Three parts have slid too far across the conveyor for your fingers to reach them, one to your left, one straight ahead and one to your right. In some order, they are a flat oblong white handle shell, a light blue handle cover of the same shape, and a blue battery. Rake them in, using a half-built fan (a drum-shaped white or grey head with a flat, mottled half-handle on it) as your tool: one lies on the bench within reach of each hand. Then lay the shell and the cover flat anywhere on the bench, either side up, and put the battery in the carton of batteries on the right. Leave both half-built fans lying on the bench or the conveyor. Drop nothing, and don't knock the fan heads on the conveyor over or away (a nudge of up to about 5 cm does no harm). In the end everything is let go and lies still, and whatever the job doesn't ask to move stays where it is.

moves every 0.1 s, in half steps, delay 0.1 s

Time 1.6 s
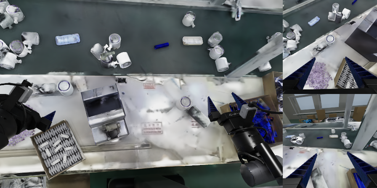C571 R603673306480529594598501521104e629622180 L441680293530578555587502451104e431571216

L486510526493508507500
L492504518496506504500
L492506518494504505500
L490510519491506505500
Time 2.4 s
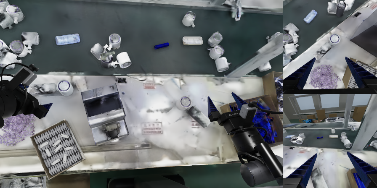C571 R603673306480529594598501521104e629622180 L437684301528586543582502442104e433575229

L490506516493504504500
L492506515494504502500
L493506514496504504500
L493506514496504504500
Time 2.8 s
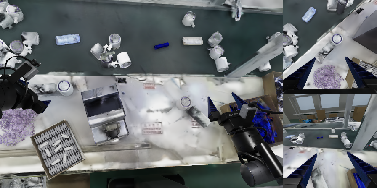C571 R603673306480529594598501521104e629622180 L435686304527589538579502439104e434577233

L495504512
L494504511497502503500
L494504508
L497504508496502501500
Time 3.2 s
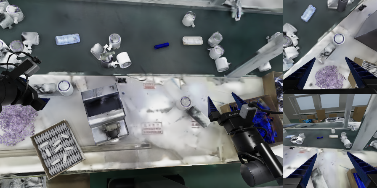C571 R603673306480529594598501521104e629622180 L435686306526590535578502438104e436579236

L494504505
L495502510497502503500
L495502507
L498502507
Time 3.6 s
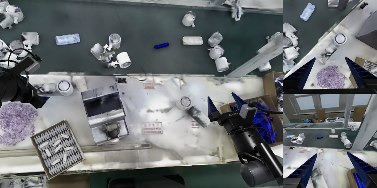C571 R603673306480529594598501521104e629622180 L434687308526591533577501436104e437581239

L497504503
L498502504499502501500
L497502505497504503500
L497502505
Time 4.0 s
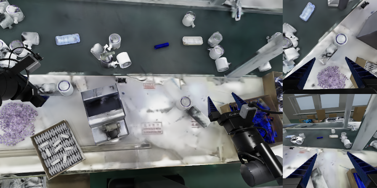C571 R603673306480529594598501521104e629622180 L433688308525592531576501435104e438582240

L497504505496502501500
L497504505
L497502508
L494502505499502501500
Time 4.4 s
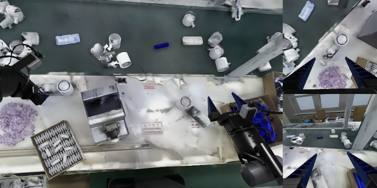C571 R603673306480529594598501521104e629622180 L433688309525592529576500435104e439583242

L497500503
hold
hold
hold
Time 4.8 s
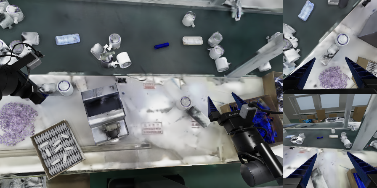C571 R603673306480529594598501521104e629622180 L433689310525592528575500434104e440585244

L499510501
L500520503
L503528503
L500528503
L500528503
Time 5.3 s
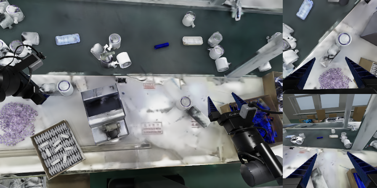C571 R603673306480529594598501521104e629622180 L433693311525593528575500434104e442588245

L500528503500500500500
L499522501
L496518493501498499476
L494518484504498496476
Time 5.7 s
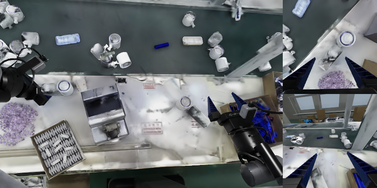C571 R603673306480529594598501521104e629622180 L433698311525592529575500433093e444593246

L493522477506498495488
L494518481504496496500
L497510479506494495485
L500502476510496491485
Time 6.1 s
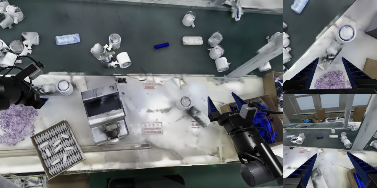C571 R603673306480529594598501521104e629622180 L432701307528590533576500435077e444596243

L498502470510496491492
L497502473509494492500
L500502476506496492500
L503500479509496492494
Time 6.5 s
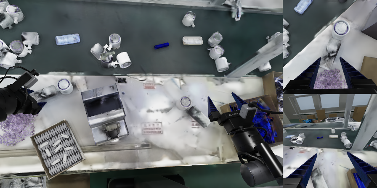C571 R603673306480529594598501521104e629622180 L431701302533585540577500437066e440596235

L504500483510496491494
L505502482509496492500
L504502486509496492500
L505500485507498493500
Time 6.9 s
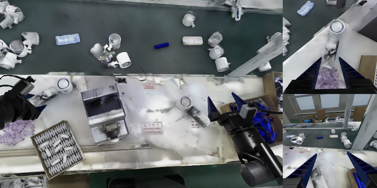C571 R603673306480529594598501521104e629622180 L432701299537580547579500438061e439598230

L502500487507496493500
L505500490506496495500
L505502490504496496500
L506500492506498495500
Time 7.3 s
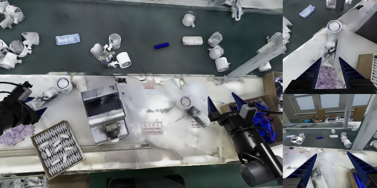C571 R603673306480529594598501521104e629622180 L433701297538576552580500440061e439600226

L503500492506498495500
L503502492504498496500
L502502493504498496500
L505500493504498496500
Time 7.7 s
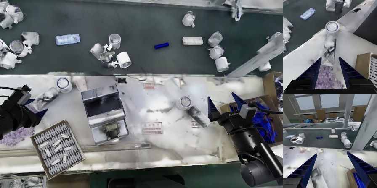C571 R603673306480529594598501521104e629622180 L434701295540573555581500441061e440601224

L503500492504498496500
L505500493504498496500
L503502495504498496500
L503502495504498496500
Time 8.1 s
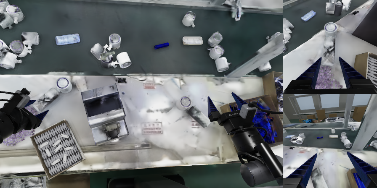C571 R603673306480529594598501521104e629622180 L435701294542570558581500441061e440603222

L500500494504498496500
L498500491506498495500
L498502494
L496502496
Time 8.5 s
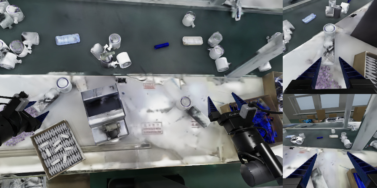C571 R603673306480529594598501521104e629622180 L435701293543567561582500442061e441605222

L496500501
L497500500500500500460
L500500500500500500460
L501500499500500500460
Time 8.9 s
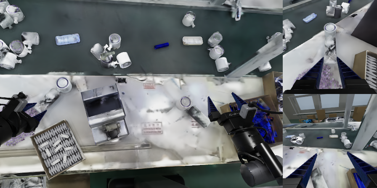C571 R603673306480529594598501521104e629622180 L434701293543567561582500442045e442605222

L500500500500500500460
L500500500500500500460
L500500500500500500460
hold
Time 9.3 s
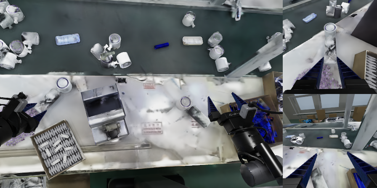C571 R603673306480529594598501521104e629622180 L434701293543567561582500442045e441604221

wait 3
L500490506500494500490
L499480511500490500490
L506462524500480500490
L512450538499472499490
L521462532500480497490
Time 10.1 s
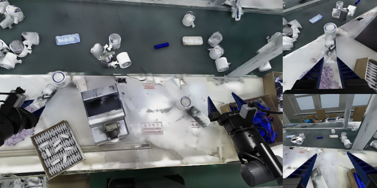C571 R603673306480529594598501521104e629622180 L434694298532568566590500456045e437598216

L523484525501486499490
L516492521499486499490
L513488526499488499490
L513488526500488500490
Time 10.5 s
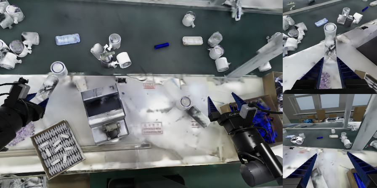C571 R603673306480529594598501521104e629622180 L437692303526568569594500465045e435592214

L512492519500492500490
L510496518500492500490
L510496523500488500490
L517494528501488499490
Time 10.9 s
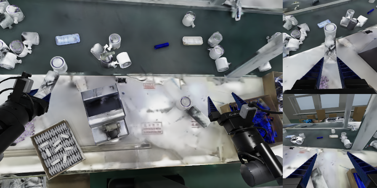C571 R603673306480529594598501521104e629622180 L439691307520568571596500473045e435591216

L515494529501488499490
L514496528500488500490
L516496524500490500490
L514496525499492499490
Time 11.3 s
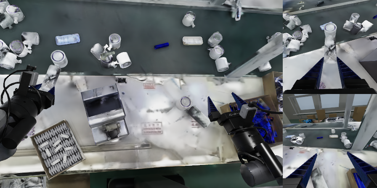C571 R603673306480529594598501521104e629622180 L441690313513568572598501481045e435591219

L511498528499490499490
L509498532500490500490
L512500529501492499490
L514500528501492499490
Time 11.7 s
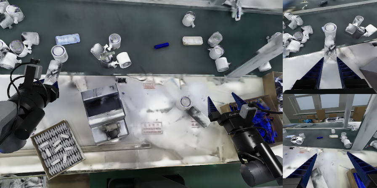C571 R603673306480529594598501521104e629622180 L443690317509568572599500488045e435591222

L511500528500490500490
L511498525500492500490
L511500525499492499490
L508502527499492499490
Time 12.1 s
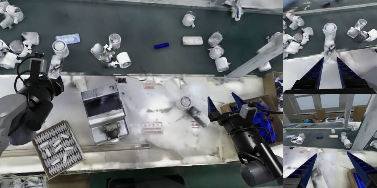C571 R603673306480529594598501521104e629622180 L445690323504569572600500495045e437593227

L509502532500492500490
L507502529500492500490
L510502529500492500490
L505502530500492500490
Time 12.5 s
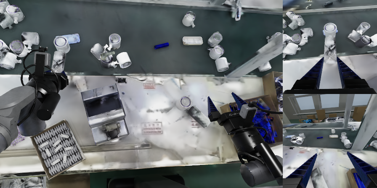C571 R603673306480529594598501521104e629622180 L446691329499569572600500501045e439594232

L508502530500492500490
L504500523500492500490
L507500523500494500490
L504502526500492500490
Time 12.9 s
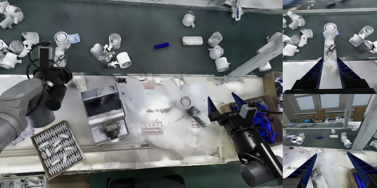C571 R603673306480529594598501521104e629622180 L448692334496569572600500507045e441596237

L507502532500492500490
L505502530500492500490
L505500530500492500490
L507502529500492500490
